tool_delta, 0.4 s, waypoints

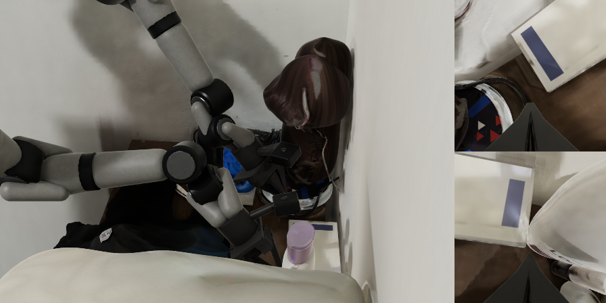R 86 865 843, 63 76 -17, 2 -24 -97, 0. L 109 867 1042, 59 78 -22, -57 20 -80, 0. Camera 934, 0 59 81, 100 0 0

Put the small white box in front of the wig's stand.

R501502503500500505500 L497501513499500500500
